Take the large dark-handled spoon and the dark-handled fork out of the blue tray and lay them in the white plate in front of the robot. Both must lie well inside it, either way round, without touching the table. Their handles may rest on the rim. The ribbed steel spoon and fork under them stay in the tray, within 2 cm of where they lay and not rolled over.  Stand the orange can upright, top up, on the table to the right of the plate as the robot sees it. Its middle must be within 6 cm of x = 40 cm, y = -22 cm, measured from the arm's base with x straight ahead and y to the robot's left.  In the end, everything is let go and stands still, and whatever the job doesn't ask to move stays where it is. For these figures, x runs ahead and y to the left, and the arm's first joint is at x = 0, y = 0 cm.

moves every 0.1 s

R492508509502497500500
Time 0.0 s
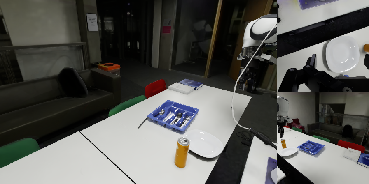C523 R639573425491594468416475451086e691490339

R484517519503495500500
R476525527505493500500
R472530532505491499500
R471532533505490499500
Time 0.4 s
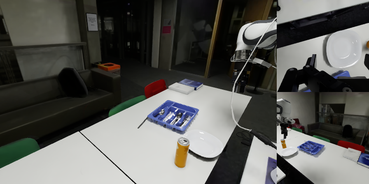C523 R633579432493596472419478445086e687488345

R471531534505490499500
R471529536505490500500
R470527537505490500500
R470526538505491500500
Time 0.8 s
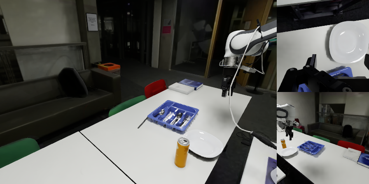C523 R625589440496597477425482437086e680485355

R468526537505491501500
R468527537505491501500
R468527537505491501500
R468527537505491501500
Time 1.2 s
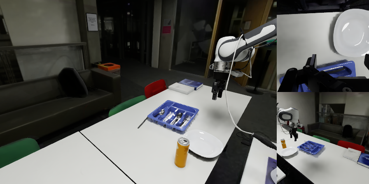C523 R617597450498598483430486430086e671484364

R467528538505491501500
R467528538505491501500
R467528538505491501500
R467529538505490501500
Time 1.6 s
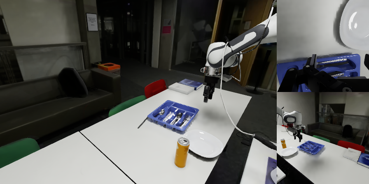C523 R609605459499599488437490423086e660485373

R467529538505490500500
R467529538505490500500
R466529537506491501500
R467528536505491501500
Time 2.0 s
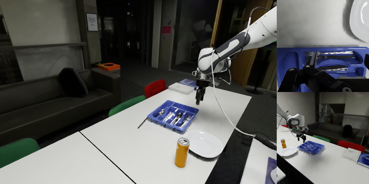C523 R601613468500600493444495417086e650489381

R475521528504493501500
R478518525503494501500
R480514522503495501500
R481512520503495502500
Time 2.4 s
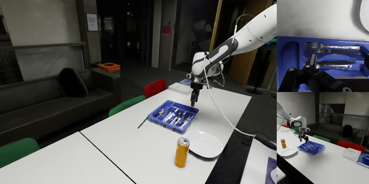C523 R596619474502600497448498414086e643492386

R482511518503496502500
R484510515502496502500
R486509513502497502500
R487507512501497502500
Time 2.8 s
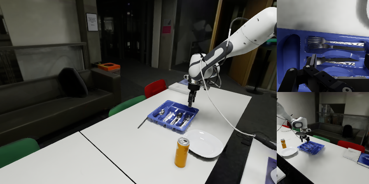C523 R593622477501600499451500413086e640494389

R488507511501497502500
R488506511502497502500
R489506511502497502500
R490505509
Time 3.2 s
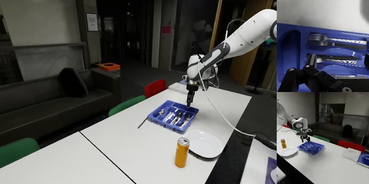C523 R592623479501600500453501412086e638496390

R492503507
R493502505
R494501504
R494501504
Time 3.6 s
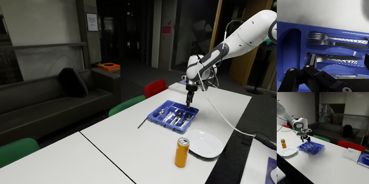C523 R591624480501600500453501412086e637496391

R494501504
R495501503
R497501502
R499501502
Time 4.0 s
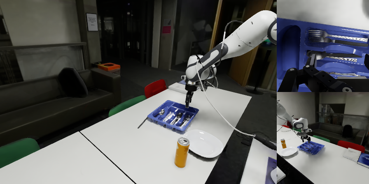C523 R589624480500600501454501411086e637497391

hold
hold
hold
hold
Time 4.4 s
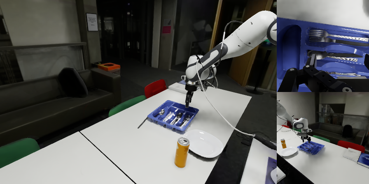C523 R590624481500600501454500411086e637497392

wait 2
R503514501498499500500
R505529503497497501500
R507539506496496501500
R506535507497497501500
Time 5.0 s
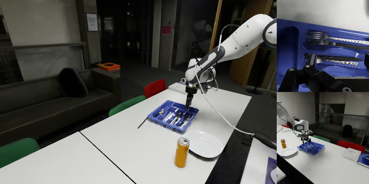C523 R591630481498600498456497410086e635499394

R505532508498497501500
R502526507498497501500
R501522505498497501500
R501519505498497501500
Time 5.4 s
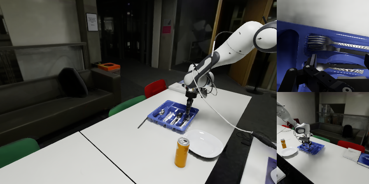C523 R592639482498600495459494409086e633503399

R501516504
R501513504
R500511503499498500500
R500510503
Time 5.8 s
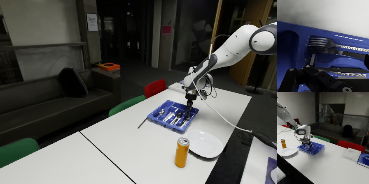C523 R593643483497600494460493408086e632506402

R500509503
R501509503499499501500
R500507502
R500504502
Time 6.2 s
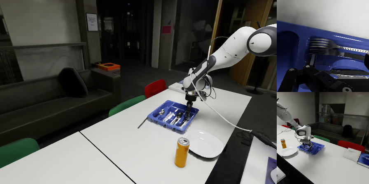C523 R593645484497600492461492408086e632507403

R500502502
hold
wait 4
R500510500
R500517500
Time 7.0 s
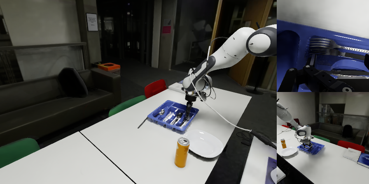C523 R593646484496600493461492408086e631508404

R500522499499500500500
R500522500
R500519501
R499514502
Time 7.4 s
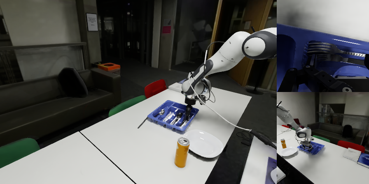C523 R593653483496600492461491408086e630511407

R499511501
R499509501
R499507501
R500507501
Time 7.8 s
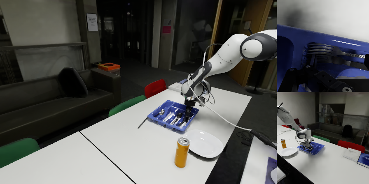C523 R593656483496600492461491408086e629513408

R500508501
R500506501
R500505501
R501503501
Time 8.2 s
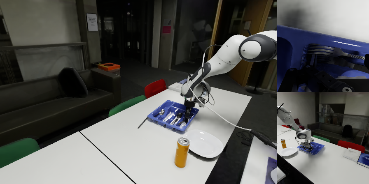C523 R593657484496600492461491408086e628514409

hold
hold
hold
hold
R499501501499504500500
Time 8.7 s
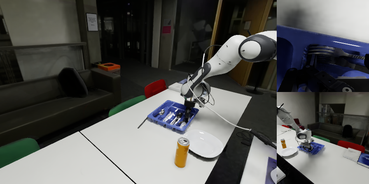C523 R593657484496600492461491408086e628514409

R497500501499508500500
R496500502500512500500
R495500502500515500500
R496500501500512499500
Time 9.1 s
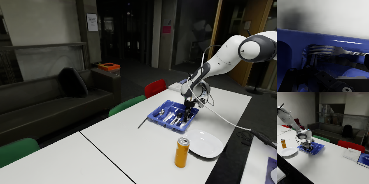C523 R592657484494599492454490412086e628514409

R497500500500508499500
R498500500500505498500
R499500500500504498500
R499500499500504498500
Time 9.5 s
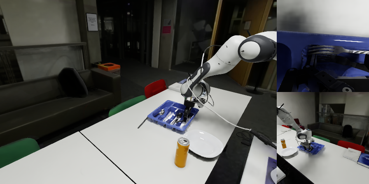C523 R592657485494599492450490414086e628514409

R499500499500503498500
hold
hold
hold
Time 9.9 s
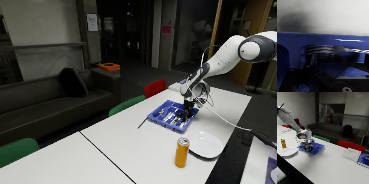C523 R591657484494600492448490415086e628514409

hold
R502500500
R502500501
R502500501
R502498500
R502496500501500499500
R502494500502498499500
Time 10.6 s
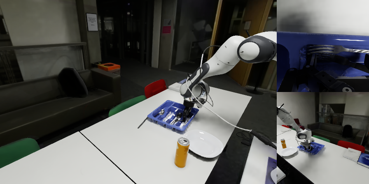C523 R591657485495600492448491415086e627515408

R503492499502497498500
R503489498504495498500
R503485498505494497500
R503478497508494496500
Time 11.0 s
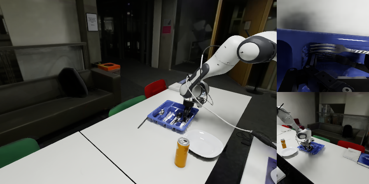C523 R592657486498600495451495413086e626514407

R503471496510494496500
R500458492504498500464
R498447487498502503464
R499454487496510504466
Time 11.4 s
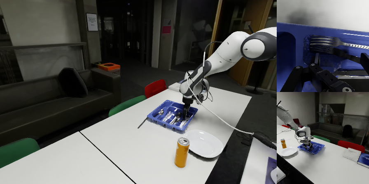C523 R590648486500600499452499412070e626510403

R501464487497517503476
R501477486498522502486
R500488484498524501500
R498492482498525500500
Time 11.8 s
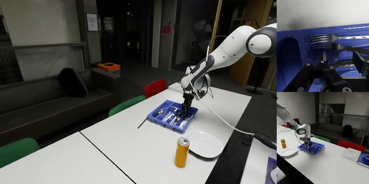C523 R590642486499600499434499424051e628507400

R496492482498526501500
R495492483498527501500
R495491484498527502500
R496491484498527502500
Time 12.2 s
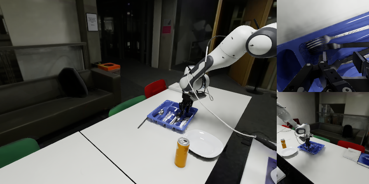C523 R588641485500600500417500445051e626507398

R496492484498527502500
R496492483498527502500
R496492483498526501500
R495493483498526501500
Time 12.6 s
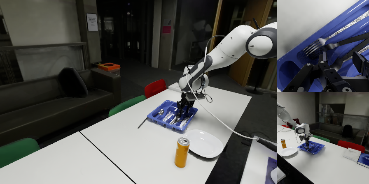C523 R586641484501600501405501469051e625507396

R495493483498527502500
R495493484498527502500
R496494484498527502500
R496494484498527502500
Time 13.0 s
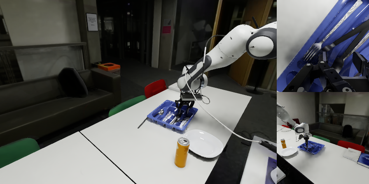C523 R583640483501600502400501495051e623506394

R496495484498527502500
R496496484498527501500
R497497484498526501500
R497498484497526501488
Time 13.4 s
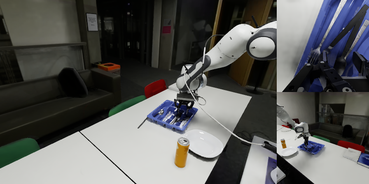C523 R581638481502600502402501522050e621506392

R497499484497527502488
R497500484497527502490
R497502484498527502500
R497503484498527501500
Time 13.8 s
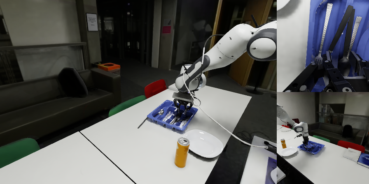C523 R580638479502600502412500547038e620506390

R497504483498527501500
R497504484498527502500
R497504483497527502500
R499504486497519502500
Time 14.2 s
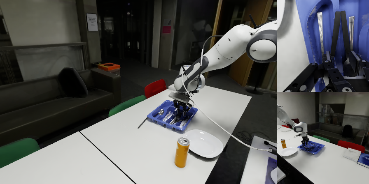C523 R578639477502600502427500568038e618507388

R501503488497511502500
R503502490497506502500
R503501491498503502500
R503501491498502502500
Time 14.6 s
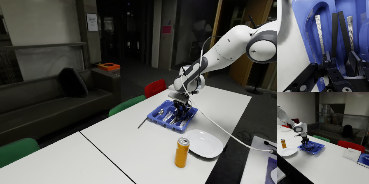C523 R578639477502600502432500573038e617507387

R502501490498501502500
R502500491
R501498494
R501497496
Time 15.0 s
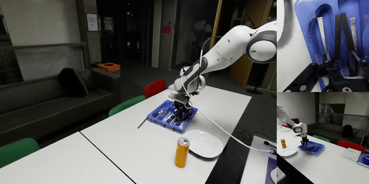C523 R578640475501600500433500574038e617507387

R500496497
R500496498
R500496499
R500498500
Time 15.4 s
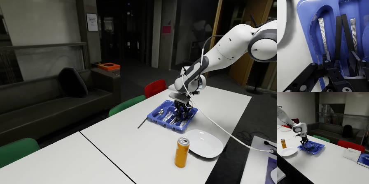C523 R578639474500600500432500574038e618506387

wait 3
R500501501
R500501502
R500501502
R500501502
R500501502
R500501502
R499511502500499499500
R498518502500498499500
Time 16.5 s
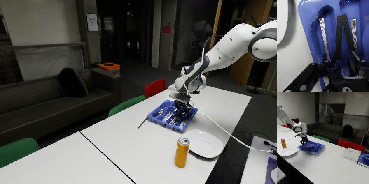C523 R579639474500600500432500573038e618506387

R498524502500497499500
R497526503500497500500
R496525504
R496521505501498500500
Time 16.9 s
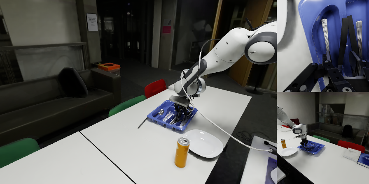C523 R579645473500600499430501571038e616508388

R495518506
R494516506501498500500
R493515506
R493515506500498500500
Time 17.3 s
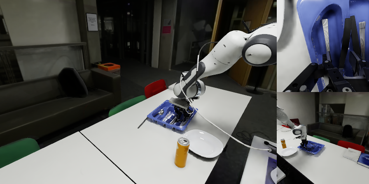C523 R579648473501600500429501570038e615510389

R494513507
R494510507
R495508507
R495507506
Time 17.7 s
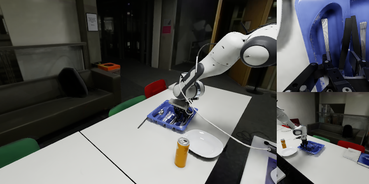C523 R579650473501600500428501570038e614511390

R495506505
R495506505
R496506504
R497504504
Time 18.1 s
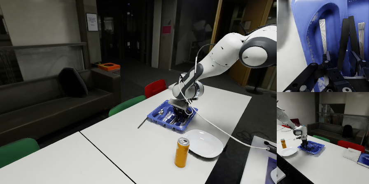C523 R578651474501600500428501569038e614512390

R498503502
hold
hold
hold
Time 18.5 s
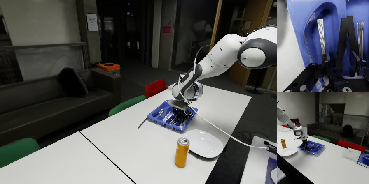C523 R577652475501600500428501569038e613513391

R501498499
R501498499
R501498499
R501498499
R501498499
R501498499
R501498499
R501498499500500500462
R501498499500500500462
R501498499500500500464
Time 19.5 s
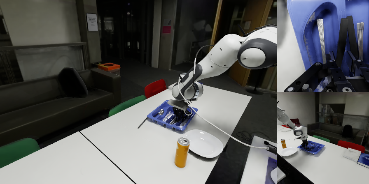C523 R577652475501600500428501569022e613513391

R501498499500500500474
R501499499500500500484
R501499499500500500489
R501499499500500500489
R501499499500500500489
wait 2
